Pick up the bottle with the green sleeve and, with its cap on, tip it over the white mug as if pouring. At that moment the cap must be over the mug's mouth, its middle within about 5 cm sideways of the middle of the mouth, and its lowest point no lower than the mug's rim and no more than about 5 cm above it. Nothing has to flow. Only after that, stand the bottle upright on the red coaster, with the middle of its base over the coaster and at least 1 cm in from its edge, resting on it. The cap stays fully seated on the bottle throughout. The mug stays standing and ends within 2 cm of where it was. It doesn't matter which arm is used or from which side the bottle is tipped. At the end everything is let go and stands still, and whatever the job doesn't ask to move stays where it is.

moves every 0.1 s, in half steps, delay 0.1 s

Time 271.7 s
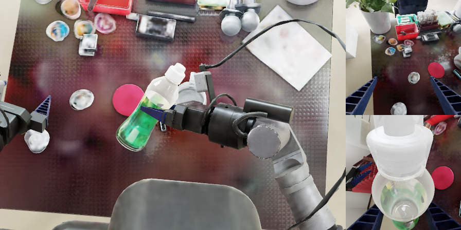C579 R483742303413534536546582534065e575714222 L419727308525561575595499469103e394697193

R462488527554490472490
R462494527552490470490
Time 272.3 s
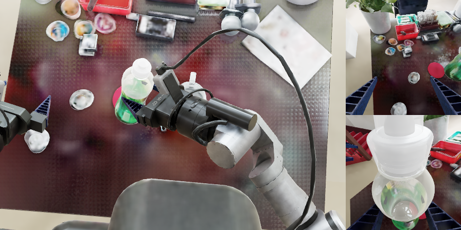C579 R473741312422540548560529574065e569715229 L419727308525561575595499469103e394697193

R466518521538488473490
R475548516521494482490
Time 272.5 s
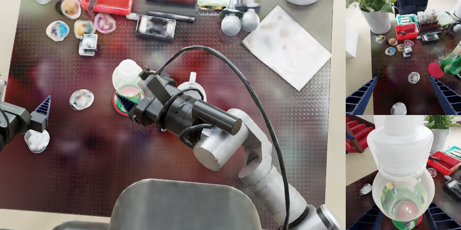C579 R470742315424540551559509580065e566715231 L419727308525561575595499469103e394697193

R483568511509500493490
R492570505
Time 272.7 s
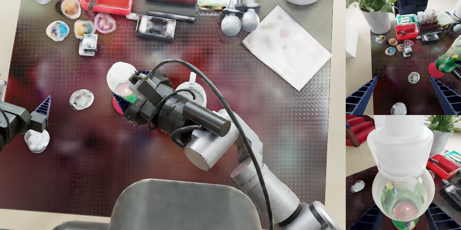C579 R467749317426540553558500581065e563716231 L419727308525561575595499469103e394697193

R498562498e503496512
R500542498e509494515
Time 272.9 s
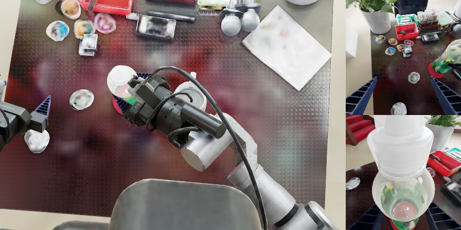C579 R467754317426540554559499581065e563716232 L419727308525561575595499469103e394697193

R500528498
R498510498
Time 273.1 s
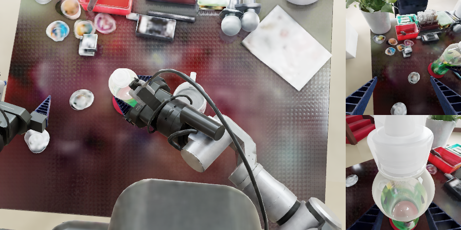C579 R467758317426541554559499581065e564715233 L419727308525561575595499469103e394697193

hold
hold
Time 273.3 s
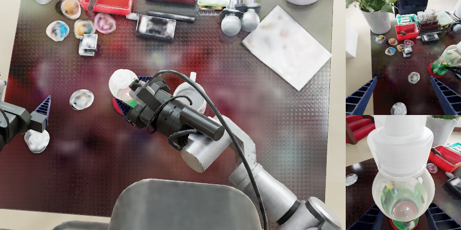C579 R467759317426541554559500581065e564715233 L419727308525561575595499469103e394697193

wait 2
R498504500
R498508500
